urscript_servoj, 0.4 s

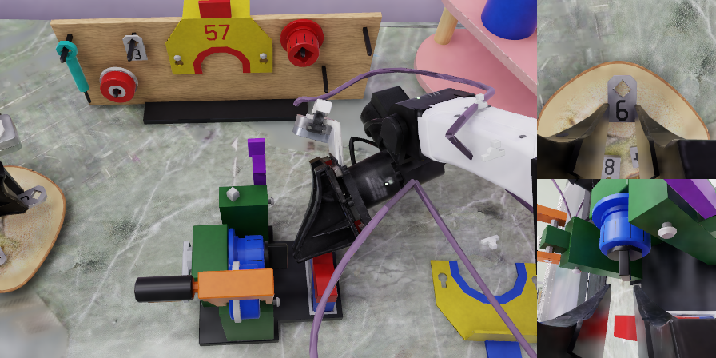R joints 20 118 79 -57 -75 -46, 262 -44 110, -35 90 -26, 67 5 -74, 23. L joints 23 107 73 -53 45 84, 352 354 69, 32 -64 -70, -89 -46 2, 27. Camera 5 -10 706, 51 1 -86, 1 -100 -1
servoj([0.3409, 2.0639, 1.3755, -0.9868, -1.3110, -0.8057]) # right
rq_move(186) # right
servoj([0.4012, 1.8676, 1.2666, -0.9208, 0.7846, 1.4671]) # left
rq_move(175) # left

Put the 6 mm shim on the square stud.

rq_move(185) # right
servoj([0.1816, 1.6947, 1.2502, -0.9543, 0.7744, 1.3063]) # left
rq_move(209) # left
